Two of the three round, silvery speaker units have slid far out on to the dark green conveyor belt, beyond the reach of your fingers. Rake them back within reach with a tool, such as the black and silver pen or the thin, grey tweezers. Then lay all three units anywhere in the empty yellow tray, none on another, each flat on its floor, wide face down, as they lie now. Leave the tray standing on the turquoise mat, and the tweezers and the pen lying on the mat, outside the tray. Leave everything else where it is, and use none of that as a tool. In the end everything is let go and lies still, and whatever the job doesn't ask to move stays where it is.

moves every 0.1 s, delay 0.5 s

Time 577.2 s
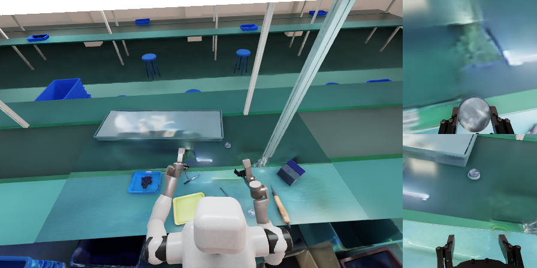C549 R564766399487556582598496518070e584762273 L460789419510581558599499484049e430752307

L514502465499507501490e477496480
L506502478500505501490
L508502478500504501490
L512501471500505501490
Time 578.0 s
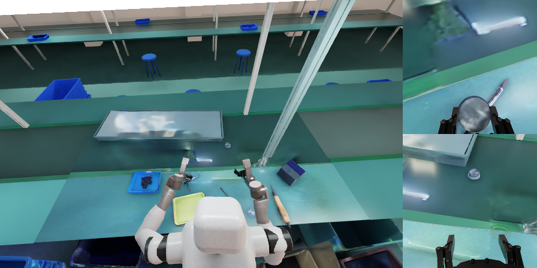C549 R564766399487556582598496518070e584762273 L468789398518581556595499470049e417752294

L515502464500507500490e480487486
L508502477499504500490e482486495
L507502477499504501490
L511499473501505501490
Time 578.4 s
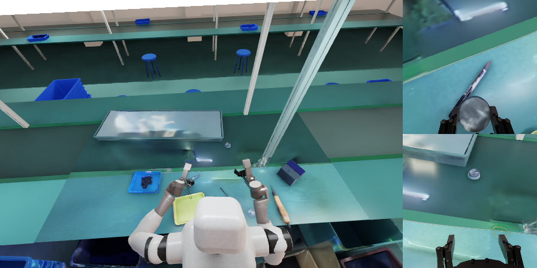C549 R564766399487556582598496518070e584762273 L472790387522581554593499464049e411750289

L516501464500507500490e484486490
L509502476499505500490e485485498
L507502478500505501490
L511500473500505501490
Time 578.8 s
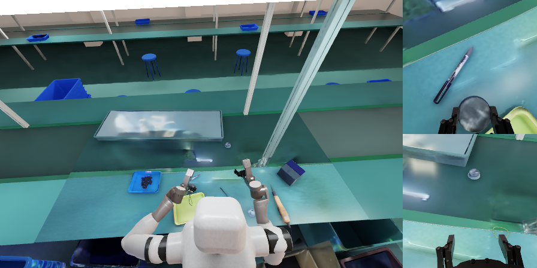C549 R564766399487556582598496518070e584762273 L476790377526581552590499457049e405746285

L515502465499506500490
L509502478499504500490e491490498
L505509484499503500490e492490501
L503512489
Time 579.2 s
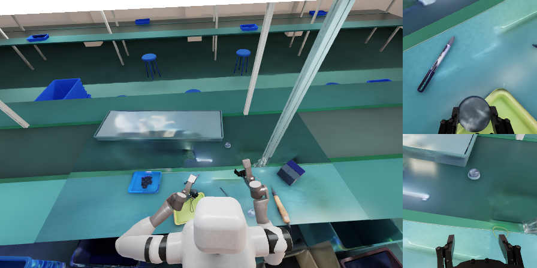C549 R564766399487556582598496518070e584762273 L480789366529581551587499451049e400741282

L504515486499502500490
L504513488499502500490
L500512494
L500511497
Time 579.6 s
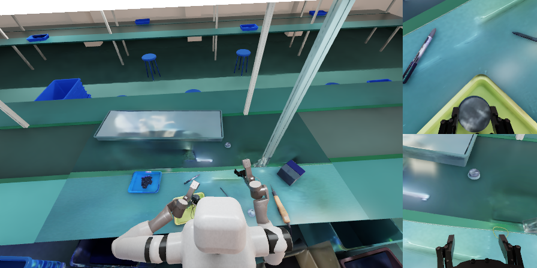C549 R564766399487556582598496518070e584762273 L484790356532581549584499446049e397739280

L499511498
L499510498
L500509498
L500509498
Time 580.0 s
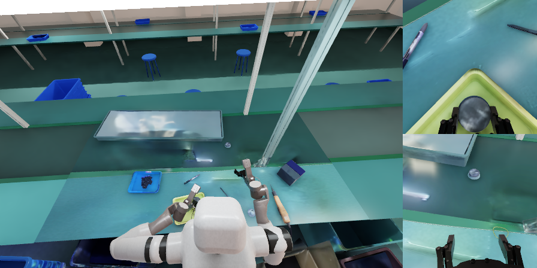C549 R564766399487556582598496518070e584762273 L486794353534581549583500444049e396738279

L501507498
L500504498499500500515
L500502498500500500515
L500501499500500500513
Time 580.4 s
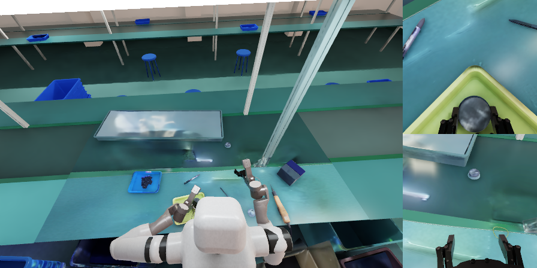C549 R564766399487556582598496518070e584762273 L486798353534581549582500443049e396738279

L500502498
L500502498
hold
hold
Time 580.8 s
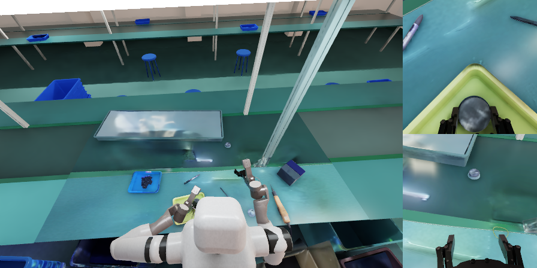C549 R564766399487556582598496518070e584762273 L485800353533581548583500444055e396738279

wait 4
R502503493499496499491 L500488500
R503507485498492499491 L500476500
R507510478498490498494 L490469508
R508513474497488497500 L480470515502499500500
R508512478497490497500 L479477515502498500500
R509511480497491497500 L477484515502498500500
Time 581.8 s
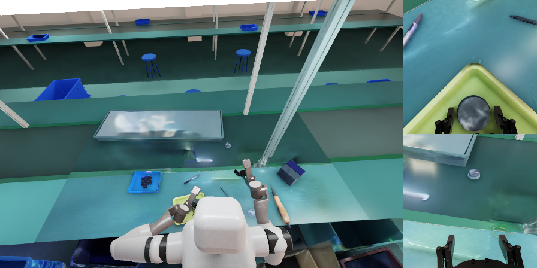C549 R564766398486556582598497520069e586762272 L486800352533581548583499444063e396738279

R507510478498490497500 L471488518502497500500
R508511476498489497500 L466489521502497500500
R505509484498493498500 L477493514
R507509485497494498500 L476493514502497501500
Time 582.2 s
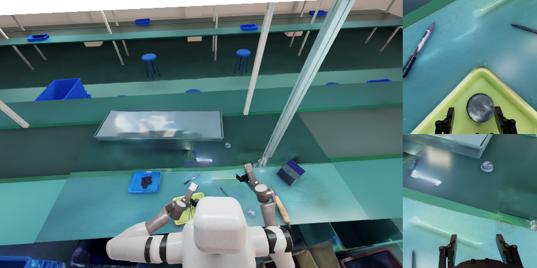C549 R565770390474559577594496535062e597757265 L481790354533581548583499444063e393733279

R505510480497490498500 L473491516502497500500
R508512477497489497500 L465489520502497500500
R506509484498494498500 L476492514
R506509484498494498500 L476492514501498501500
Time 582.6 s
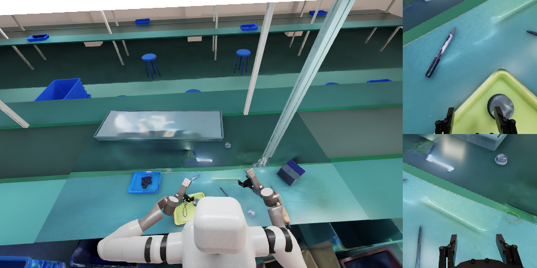C549 R566773382466561571588494547062e605751259 L472786359533580549584498446063e388726278

R505510480497490498500e517480492 L473491516501497500500
R508512477497489497500e519477492 L465489521502496501500
R506509485498493498500 L477492513
R506510484497493498500 L477491514502498500500
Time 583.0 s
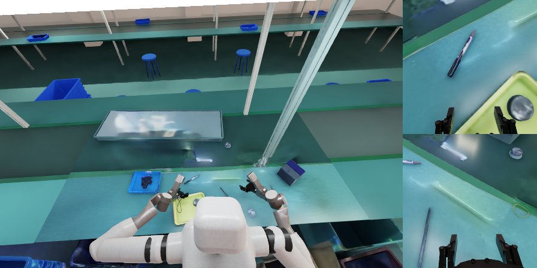C549 R568776374458564564581494559062e613744254 L461783366532579552586499449063e384717276

R506510480497490498500 L473490516502498499500
R508511477497489497500 L465489520502497501500
R506508485498494498500 L477492514
R506509484498493498500 L477492514501497500500
